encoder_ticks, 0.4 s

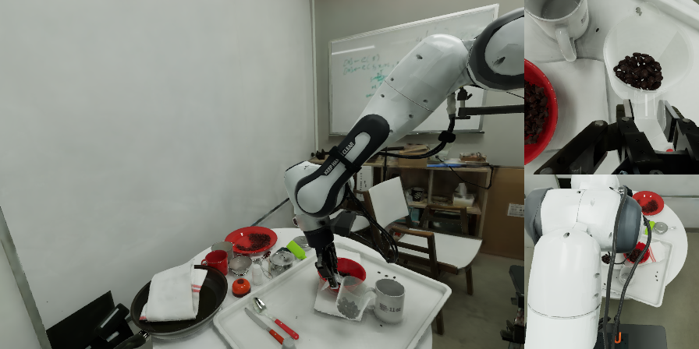R joints -6 49 1 -93 -1 122 -12, 582 -48 155, -34 3 -94, -12 99 8, 27. Camera 385 552 639, 55 -79 -26, -83 -55 -7
1980,2605,2061,988,2041,3440,1916,27

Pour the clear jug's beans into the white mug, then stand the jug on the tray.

1921,2435,2106,710,2009,3686,1714,0
